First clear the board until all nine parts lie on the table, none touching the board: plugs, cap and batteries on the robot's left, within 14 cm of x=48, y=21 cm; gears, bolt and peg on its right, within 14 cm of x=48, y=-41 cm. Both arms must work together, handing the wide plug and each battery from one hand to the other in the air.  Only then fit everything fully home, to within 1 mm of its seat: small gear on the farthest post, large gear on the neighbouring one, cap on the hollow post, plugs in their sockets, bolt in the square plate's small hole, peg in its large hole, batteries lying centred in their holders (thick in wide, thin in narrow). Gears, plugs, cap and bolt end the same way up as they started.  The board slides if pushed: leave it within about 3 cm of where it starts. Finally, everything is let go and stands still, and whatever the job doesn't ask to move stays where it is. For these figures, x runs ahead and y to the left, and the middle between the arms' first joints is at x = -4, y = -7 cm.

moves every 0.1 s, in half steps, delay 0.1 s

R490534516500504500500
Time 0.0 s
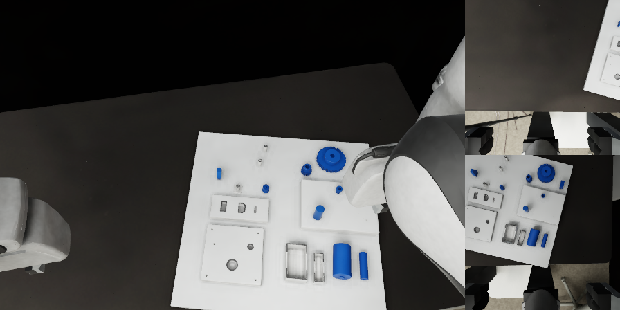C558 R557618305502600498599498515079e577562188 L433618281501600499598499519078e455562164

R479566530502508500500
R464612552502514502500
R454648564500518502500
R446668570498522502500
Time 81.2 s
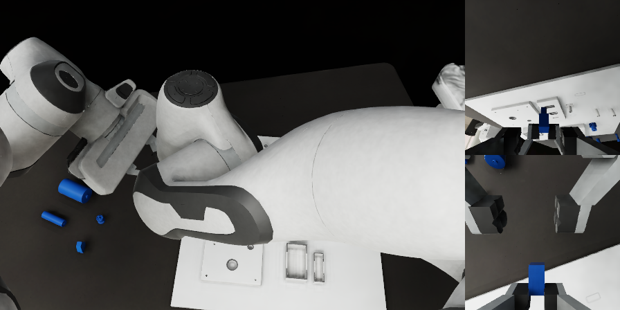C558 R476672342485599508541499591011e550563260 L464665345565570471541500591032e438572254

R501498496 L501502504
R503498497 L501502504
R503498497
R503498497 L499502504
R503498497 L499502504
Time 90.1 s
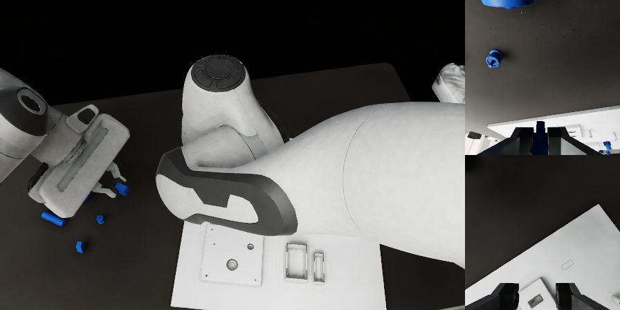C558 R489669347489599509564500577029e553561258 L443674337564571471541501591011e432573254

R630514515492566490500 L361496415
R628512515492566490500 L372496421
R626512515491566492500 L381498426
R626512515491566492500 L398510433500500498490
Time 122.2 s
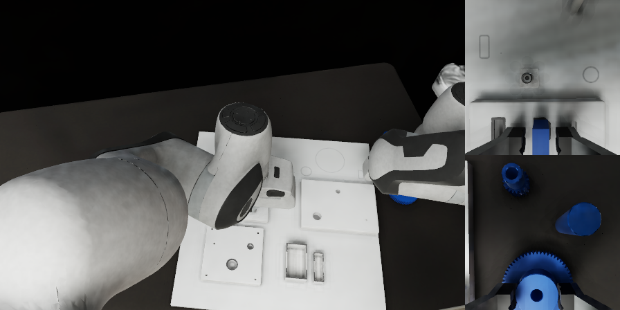C558 R589689347500600501600500491033e574560261 L504688335500600499600500491025e459569250

R498478500500500500468 L503466505
R496454501 L503442505
R459432508 L472430498
R423414514 L439422489
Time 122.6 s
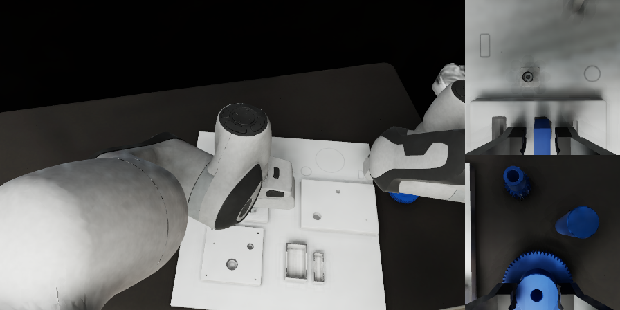C558 R589687348501600500600500492033e573560260 L504688335500600500600500491024e459568249

R373428520 L393432473
R335448524 L357446459
R316472526 L330456452
R314488530 L327462447
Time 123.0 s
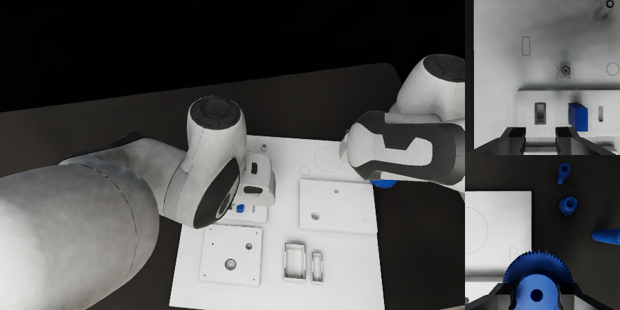C558 R572678351500600501600500492033e570558256 L491683333500600499600500491024e455564244

R319496533 L334466446
R324500538 L339468447
R336504541 L343470448
R344506542 L345470451506502499500
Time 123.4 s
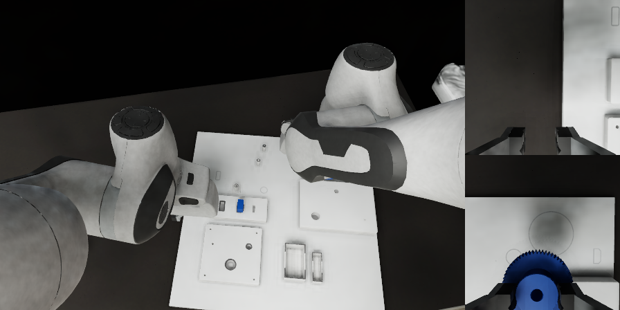C558 R545676355500600501600500492033e564560258 L465682327500600498600500492024e450560236

R361508540 L349470451506502499500
R373508538 L354472455506502499500
R397512533 L371472460507502497500
R414516529 L389474466507502497500
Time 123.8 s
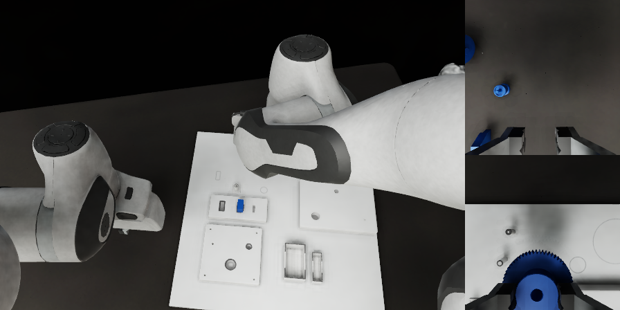C558 R524677360500600501600500492033e558563264 L442682320499600498600501492024e445557230

R444524521 L416476474507502497500
R468532514 L437478480
R484524509 L466478489
R491514506 L483478494
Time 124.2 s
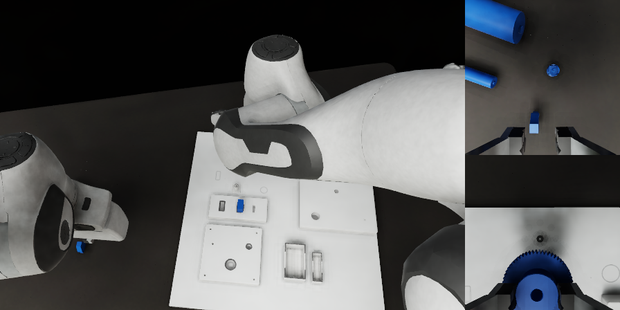C558 R516680362501600500600499492033e555566268 L428682316500600498600500492024e443556227

R491504506 L494476499
R491498506 L498476500
R491498506 L498476500
R491498504 L498476500
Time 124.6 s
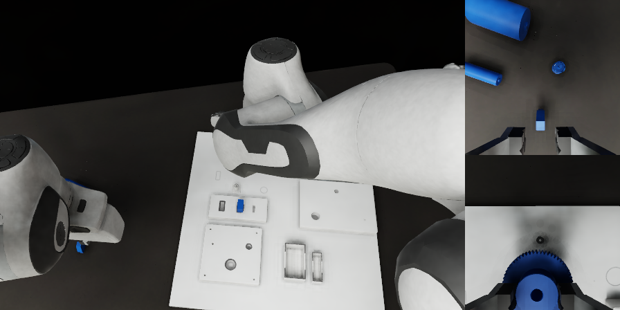C558 R516681362501600500600499492033e554567270 L427682316500600498600500492024e443556227

R491500504 L498478500
R491500502 L497484497
R492502500 L498492498
R496502501
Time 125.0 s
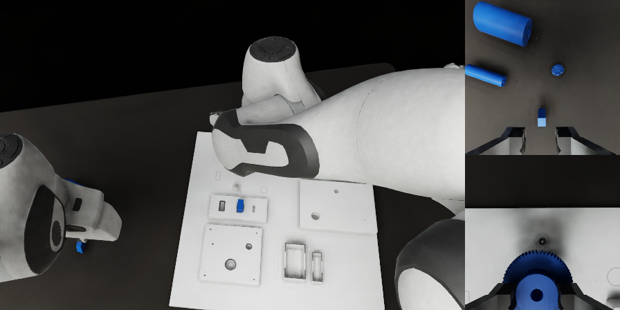C558 R515681362501600500600499491033e554567270 L427679316500600501600500491024e443556224

hold
L503504503
L502504502
L500504502
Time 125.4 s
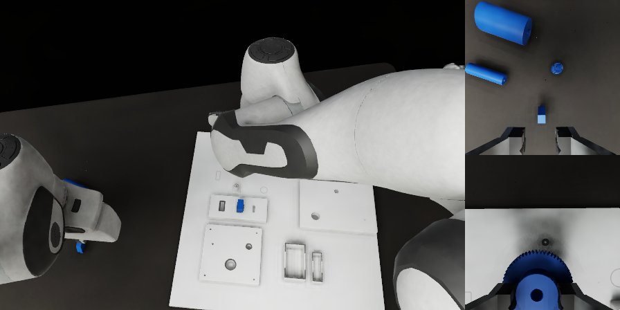C558 R515681363500600501600500491033e554567270 L427678315500600501600500491024e443555224

L500504502
L499504504
L500504502
L499504504
L499502504
L499502504
L499500504
L499500504
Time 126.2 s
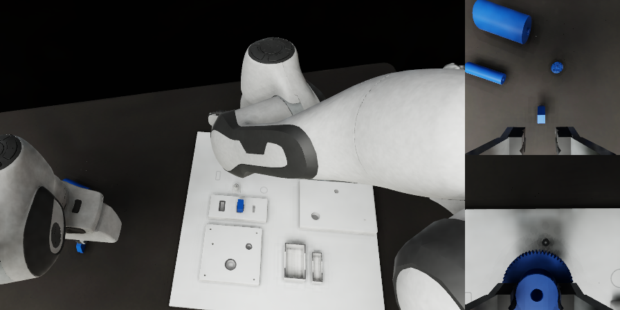C558 R515681363500600501600500491033e554567270 L427679315500600501600500491024e443555224

L499498504
L499498504
L499498504
hold
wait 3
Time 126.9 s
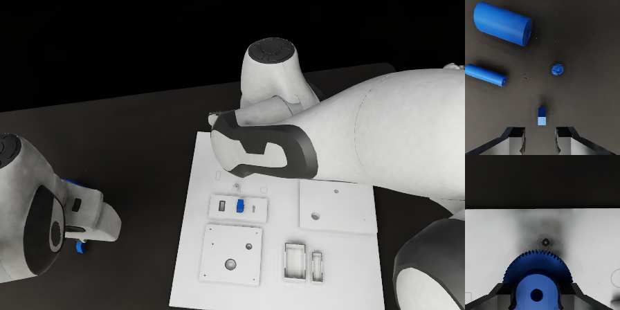C558 R515681363500600501600500491033e554567270 L427679316500600501600500491024e443556224

hold
R498500498 L500506500
R495502497 L500512498
R495502497 L500520498
R495504497 L500524500
R494506499 L500528502
R494506499 L500528502
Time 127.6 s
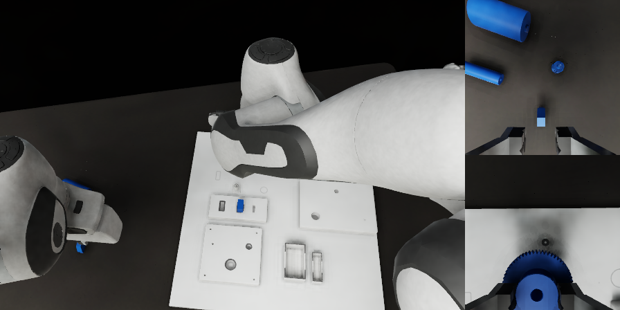C558 R515681363500600501600500491033e554567270 L427681315501600500600499491024e443556226

R494508499 L500526502
R494508499 L500524502
R494508499 L500522500
R494508499 L500520500
